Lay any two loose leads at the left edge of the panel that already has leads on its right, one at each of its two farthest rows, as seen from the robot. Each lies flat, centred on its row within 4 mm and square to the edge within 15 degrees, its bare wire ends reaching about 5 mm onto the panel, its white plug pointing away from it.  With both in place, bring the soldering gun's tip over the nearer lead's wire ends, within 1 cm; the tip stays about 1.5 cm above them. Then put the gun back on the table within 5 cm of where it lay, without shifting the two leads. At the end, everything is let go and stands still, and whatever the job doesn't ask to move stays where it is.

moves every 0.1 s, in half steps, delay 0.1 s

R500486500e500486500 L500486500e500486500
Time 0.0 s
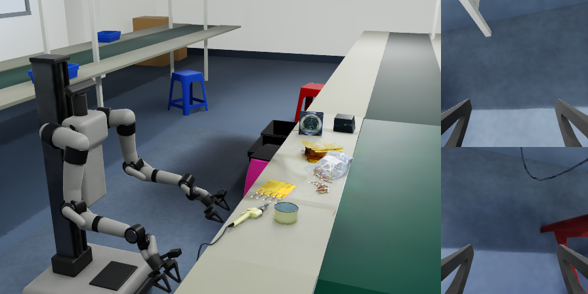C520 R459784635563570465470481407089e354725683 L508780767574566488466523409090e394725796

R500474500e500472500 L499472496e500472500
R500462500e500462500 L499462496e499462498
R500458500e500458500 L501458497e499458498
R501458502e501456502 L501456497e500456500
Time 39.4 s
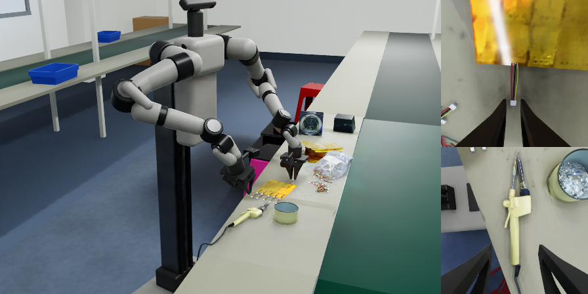C520 R521679624525591532577501436049e429593614 L576705709499600496412501547015e544613781

L524482481502524499500
L534492469502534499500
L538498467502536499500
L541496457499538498500
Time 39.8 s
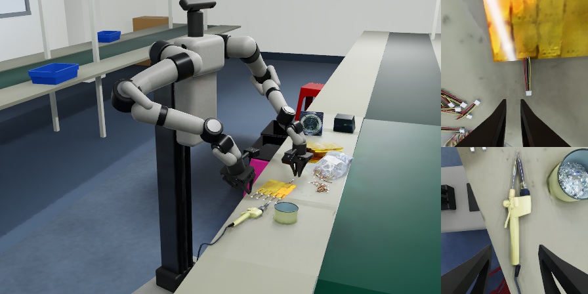C520 R521679624525591532577501436049e429593614 L581701706499600497421501561015e547611779

L541496457500538500500
L538498460502538499500
L538498460502538499500
L537498458502538499500
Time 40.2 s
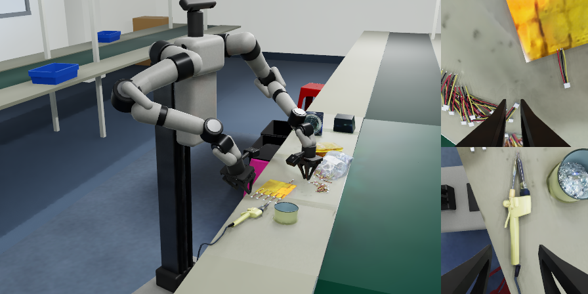C520 R521679624525591532577501436049e429593614 L589701698499600497440501580015e551612772

L539496458501538497500
L541494457501538497500
L541496457502538499500
L539494458502536499500
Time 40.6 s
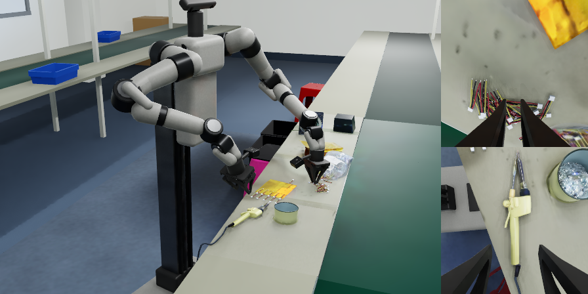C520 R521679624525591532577501436049e429593614 L596702691499600499464501593015e554612763

L538492460501532497500
L527492469499524498500
L521496474499520498500
L519498478499520498500
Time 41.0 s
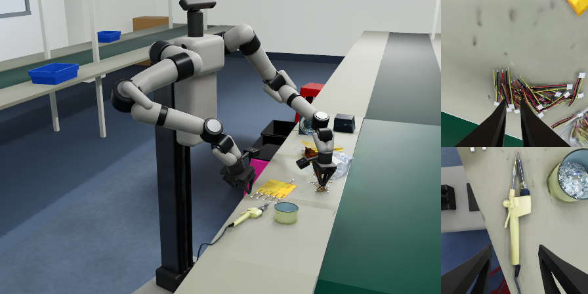C520 R521679624525591532577501436049e429593614 L602702685499600500483499598015e558612753

L517496479500518500500
L515494480499514498500
L510494486499508498500
L504502492
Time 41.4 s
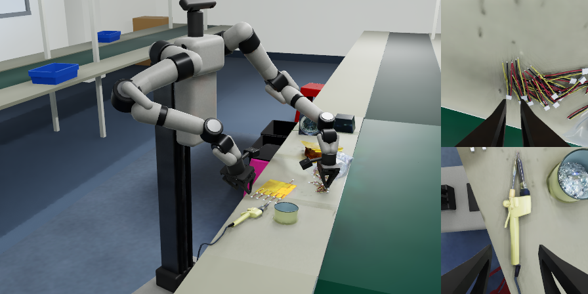C520 R521679624525591532577501436049e429593614 L605702682500600500493500600015e559611747

L504510495500504500500
L504512495
L503510491500506500500
L503504493
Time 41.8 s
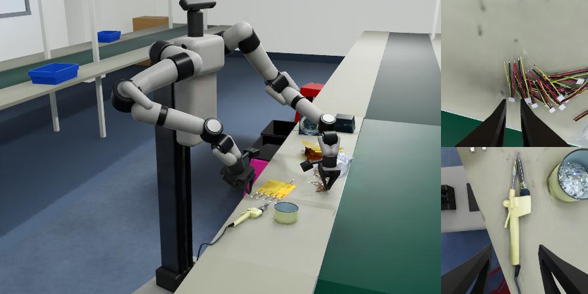C520 R521679624525591532577501436049e429593614 L606704682500600501494499600015e559612744

L501498494
L499496496
L501496497
L501496497
L501496497
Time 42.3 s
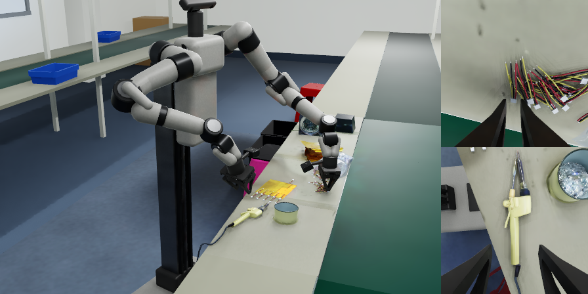C520 R521679624525591532577501436049e429593614 L606704681500600501496499600015e559612742

hold
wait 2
L500504500
L500510500
L498510501
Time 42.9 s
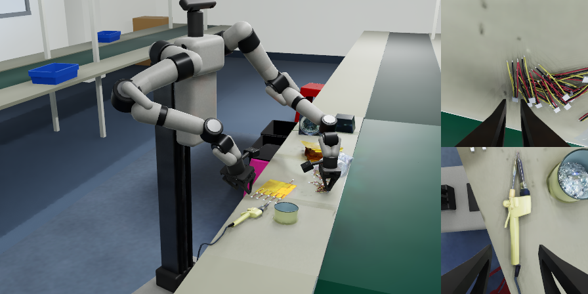C520 R521679624525591532577501436049e429593614 L606705681500600501496499600015e559612742

L498508501
L498506501
L497506502
L498506501
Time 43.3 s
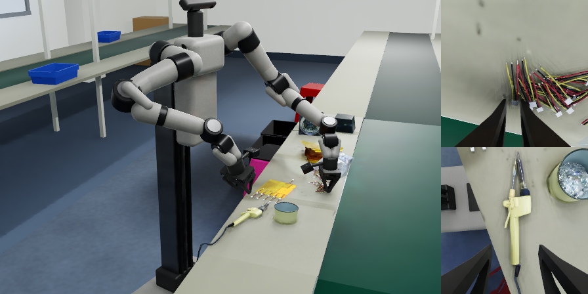C520 R521679624525591532577501436049e429593614 L606706681501600501496499600015e559612741

L498506501
L498506501
L497506502
L498506504
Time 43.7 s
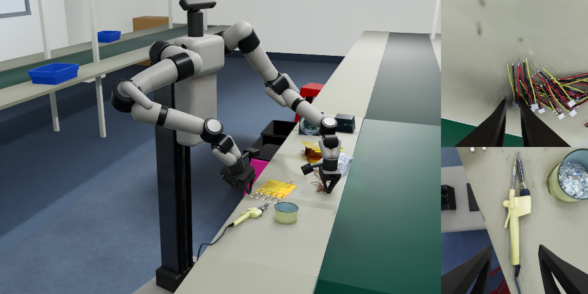C520 R521679624525591532577501436049e429593614 L606707681501600500496500600015e559612740

L498504504
L498504504
L499506503
L500500500
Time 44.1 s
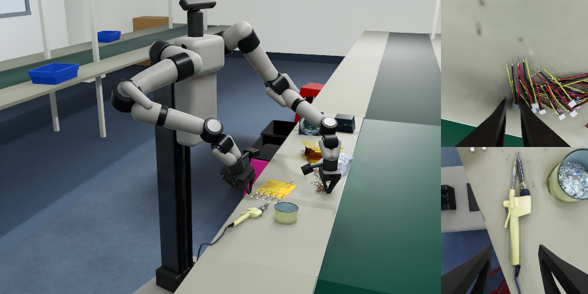C520 R521679624525591532577501436049e429593614 L607707681501600500497500600015e559612739

L500500500
hold
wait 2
L499498503
L499498503500500500485
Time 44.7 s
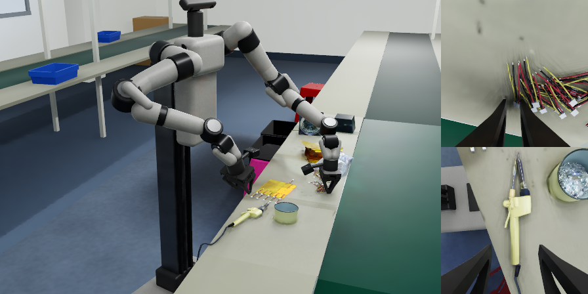C520 R521679624525591532577501436049e429593614 L607707680501600500497500600015e559612739

L498500501500500500486
L499498498500500500495
L500498500500500500495
L500498500500500500495
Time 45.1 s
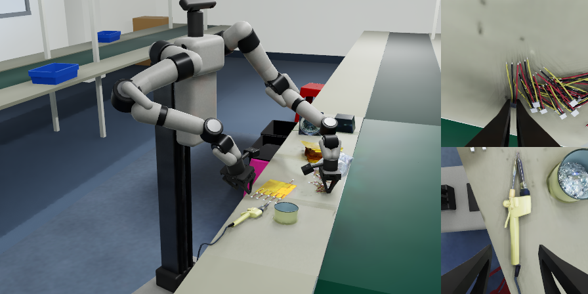C520 R521679624525591532577501436049e429593614 L607707680501600500497500600006e559612740

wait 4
L500482500
L500464500
L495468518500492500495
L491482533503480501495
L475500549504470502495
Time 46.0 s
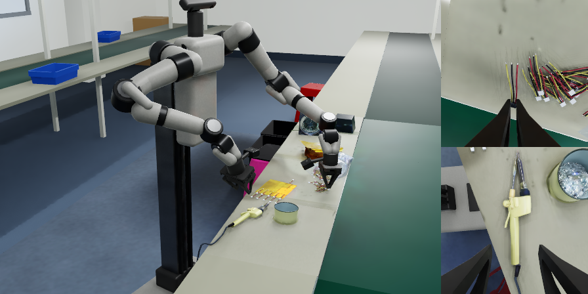C520 R521679624525591532577501436049e429593614 L606700679501600497492503600006e559612745

L464510554502466503495
L464512557502464503495
L466510557505464504495
L463506552502464503495
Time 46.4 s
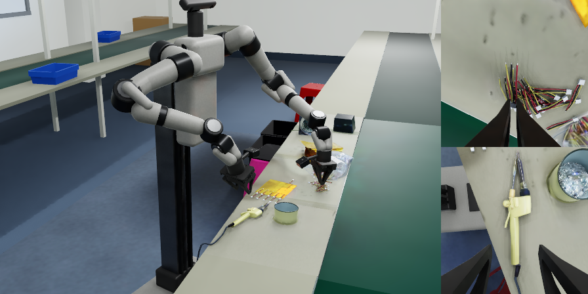C520 R521679624525591532577501436049e429593614 L600700686500600496468503595006e556613759

L464506549502464503495
L465508551502464503495
L464506549502464503495
L464506547499464503495
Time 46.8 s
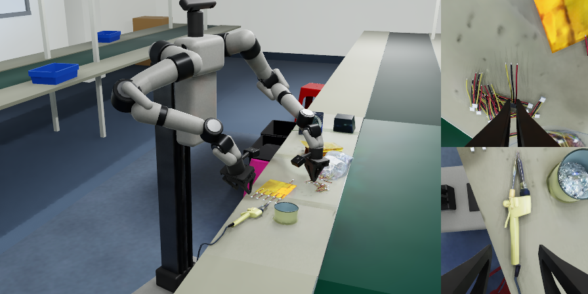C520 R521679624525591532577501436049e429593614 L593701695498600497444502583006e552613769

L469504543498466501495
L480504531501480502495
L488502525502482499495
L490498521500480500495
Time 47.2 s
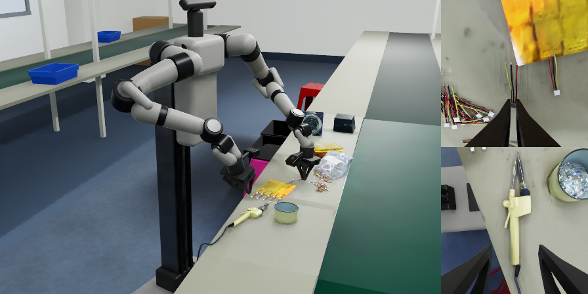C520 R521679624525591532577501436049e429593614 L586703702496600496429500570006e548612775

L490496521500482500495
L489502522500484500495
L495502513499490498495
L498500511499492498495
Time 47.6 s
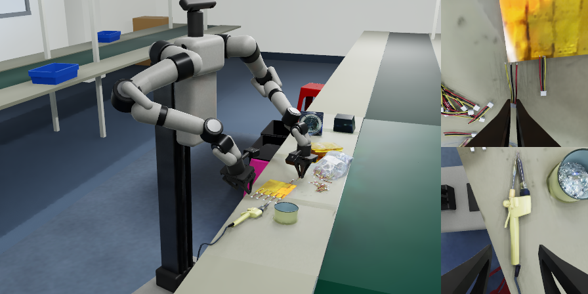C520 R521679624525591532577501436049e429593614 L583702705496600495421500561006e547612778

L498498511500490500495
L495498513500490500495
L496500515502490499495
L499500513501492497495
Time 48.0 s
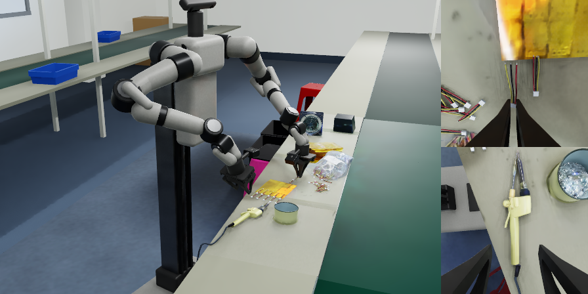C520 R521679624525591532577501436049e429593614 L582702707496600494417500556006e546612780

L502498506
L504498502
L505498504
L507498503
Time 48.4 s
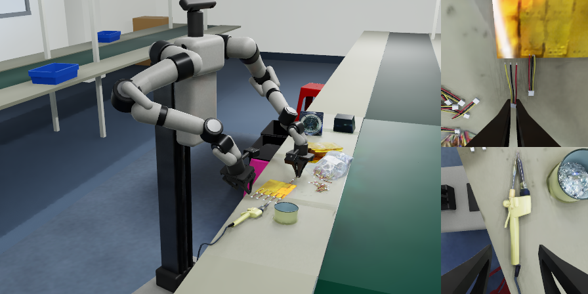C520 R521679624525591532577501436049e429593614 L581702708497600494416500554006e546612780

L507498503
L504498502
hold
hold
hold
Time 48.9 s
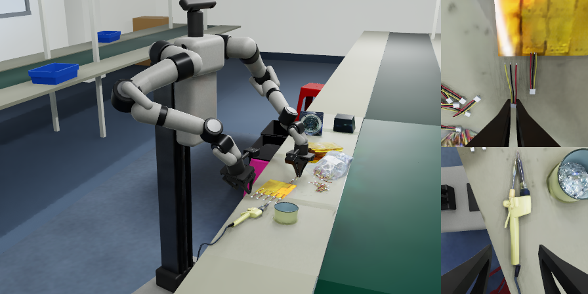C520 R521679624525591532577501436049e429593614 L582702708497600494416501554006e545612780

hold
L498504494500502500495
L496510491500506500495
L494512487500508500495
L489514488499508503495
L489508488499506503495
L497506492
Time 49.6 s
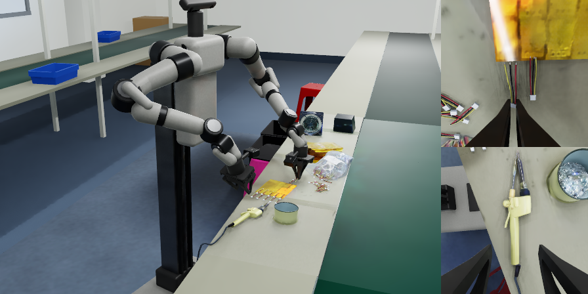C520 R521679624525591532577501436049e429593614 L581704707497600495417501556006e545613780

L497510495
L496510498
L494508495
L495506496
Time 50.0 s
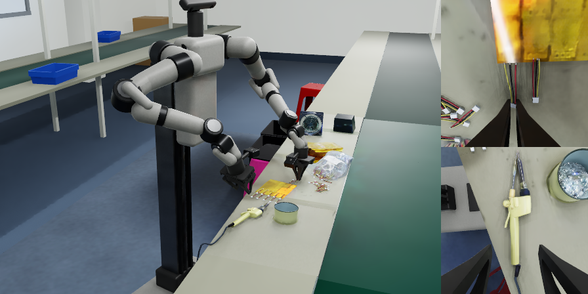C520 R521679624525591532577501436049e429593614 L582706707498600495417501556006e545614779

L495504496
L493502497
L493502497
L493502497
L495502496
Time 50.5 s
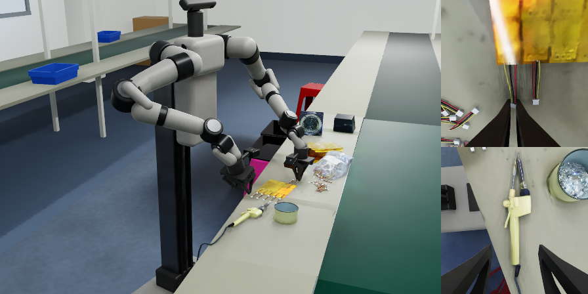C520 R521679624525591532577501436049e429593614 L581706707497600495417501556006e545614779

hold
hold
hold
hold
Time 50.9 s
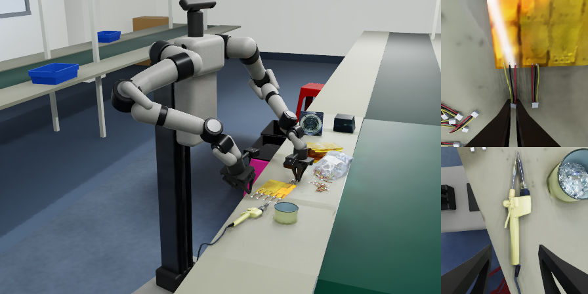C520 R521679624525591532577501436049e429593614 L581706706497600495418501557006e545614778

L504498499
L508498497
L507498495
L503496498
hold
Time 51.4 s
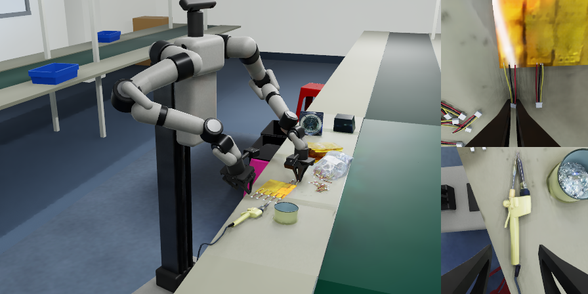C520 R521679624525591532577501436049e429593614 L582706706498600494418501557006e545614778

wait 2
L500498500500500500514
L500498500500500500509
L500498500500500500507
hold
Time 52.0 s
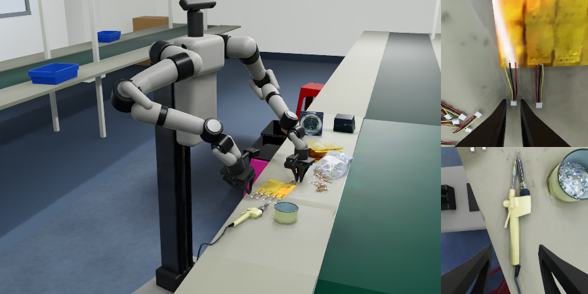C520 R521679624525591532577501436049e429593614 L582706706497600494418501557015e545614778

hold
hold
R499504498 L499480503
R496508498 L499462506
R496514498 L497464514487496506500
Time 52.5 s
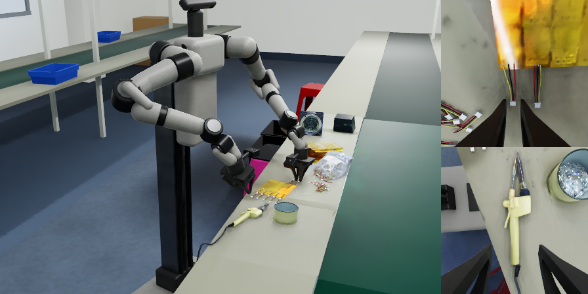C520 R521679624525591532577501436049e429594615 L581705705497600494418501558015e545613779

R495522496 L504478527479490512500
R494530499 L506488540475490513500
R491534501503498501500e505512504 L487494541471490518500
R491538501e507512503 L483494543469490519500
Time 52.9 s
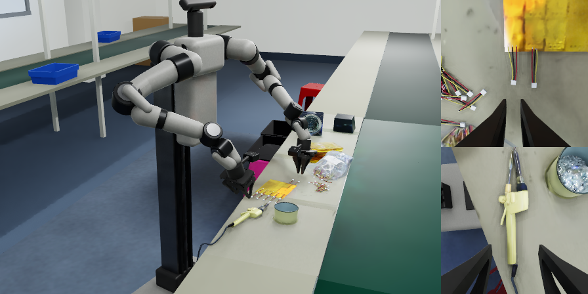C520 R521683622526592531577500436049e429596615 L582699709489597477415502552015e545606786

R495536493500496500500 L493492546470488516500
R504528488 L500494549471486515500
R500528493 L497496548474488515500
R497520499 L498498533485492510500
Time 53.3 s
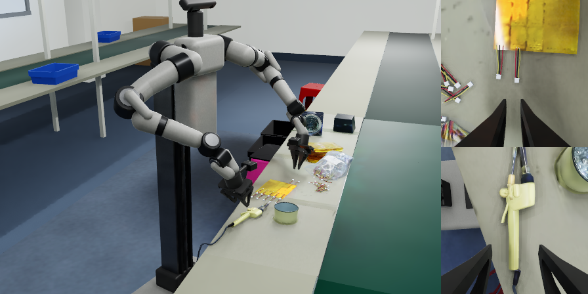C520 R520690621525592531578500437049e430599616 L579696715479586454411503546015e545597792

R495516503 L501498526487494506500
R495516506 L502492518483492507500
R492518503501498502500 L505496525486492507500
R493516505 L503496522489494505500
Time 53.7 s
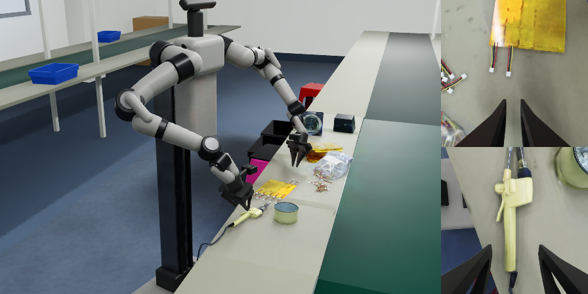C520 R520693620526592531578499437049e430602617 L579695720475579444409502542015e545594793

R495510506 L504498512494496502500
R493508507 L504498512493496505500
R493510507 L505494514489494505500
R493514505 L504496517489492505500
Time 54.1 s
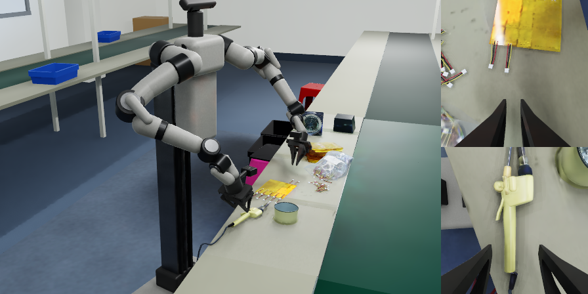C520 R520694620526592531578499438049e431603618 L579694722474574438408502540015e545594793

R493512505 L498498511492496506500
R493508507 L501500509
R494506509 L502498503
R495504506
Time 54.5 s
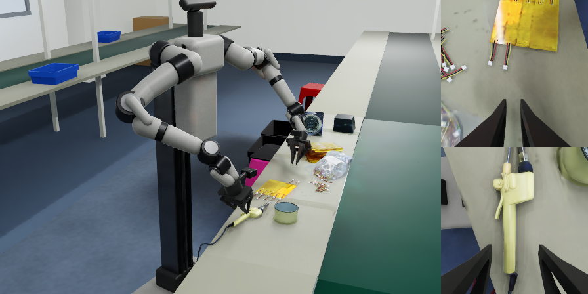C520 R520695619526592531578499438049e431603618 L579694724473571434408500538015e544595794

R496504508
R496504505
R497502502
hold
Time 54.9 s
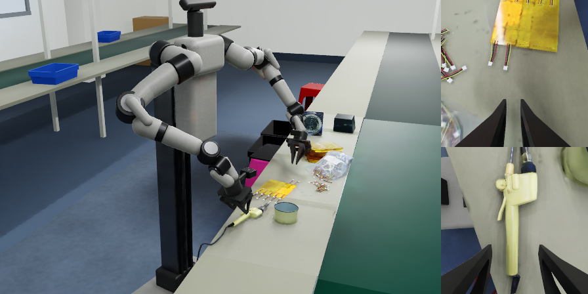C520 R519696620525592532578500438049e431604618 L579694724473570434407500538015e544595794

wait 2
L503502493507500495505
L504504488513502494505
L501506477523508487500
L504506471527510483500
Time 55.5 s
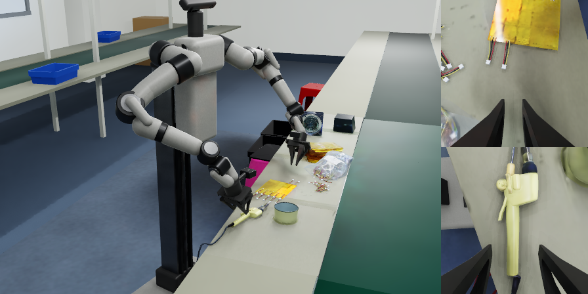C520 R519696620525591532579500438049e431604618 L578696724474575439408500539019e544595794

L508502463529510482500
L508506465529508482500
L499506460529510485500
L497506461529510485500
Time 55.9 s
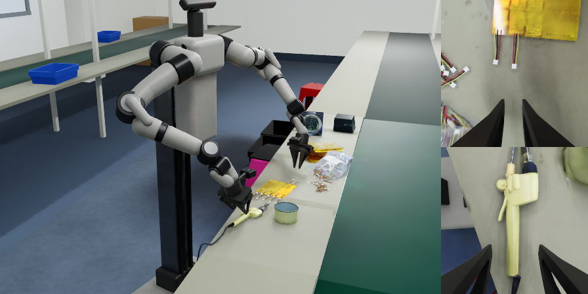C520 R519696620525591532579500438049e431604618 L581698719482590459411503545019e545596792

L502502457527508484500
L504500456527508484500
L503502454526508485500
L505498455524508486500
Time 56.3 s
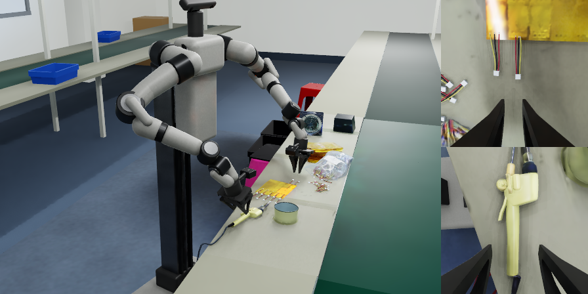C520 R519696620525591532579500438049e431604618 L580701713491598482414501551019e544605788

L508494465515506490500
L512494472512504489500
L511502488518504488500
L505502489514502493500
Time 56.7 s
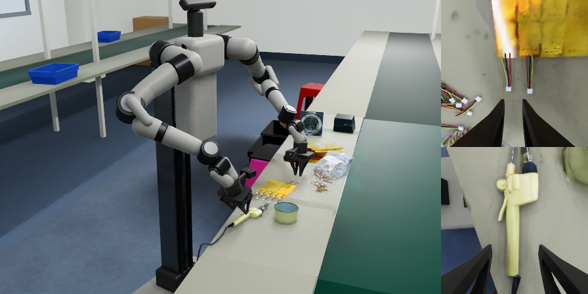C520 R519696620525591532579500438049e431604618 L581701707498600494417501556019e545612782

L501502484
L507508495
L506512498
L504512495
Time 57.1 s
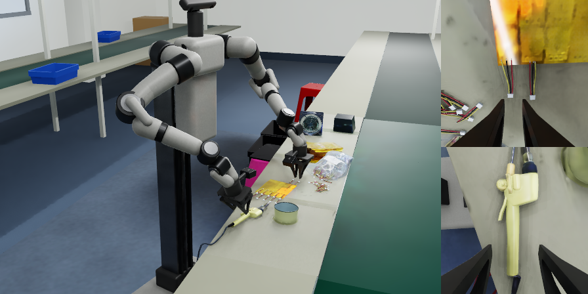C520 R519696620525591532579500438049e431604618 L581703706499600498417500556019e545614778

L503508493
L502502496
hold
hold
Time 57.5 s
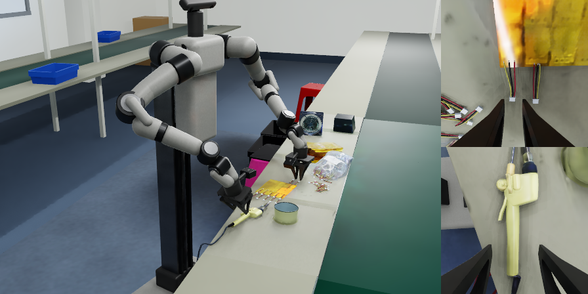C520 R519696620525591532579500438049e431604618 L581704706499600499417500555019e545615777

hold
L501502497
L499506496
L499508496
L501506497
L501504497
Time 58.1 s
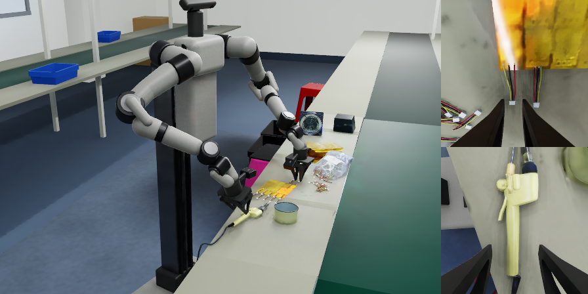C520 R519696620525591532579500438049e431604618 L581706705499600499417500555019e544616777

L501504497
L501504497
L501504497
hold
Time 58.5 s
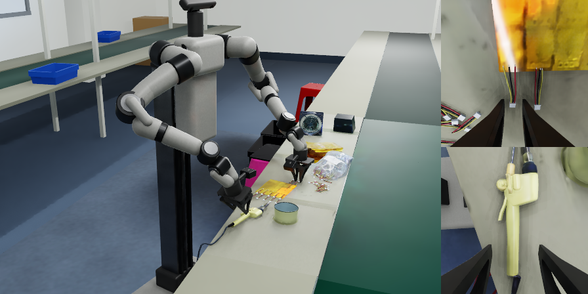C520 R519696620525591532579500438049e431604618 L581706705499600499417500555019e544617776

L501502497
hold
L501502497
L501502497
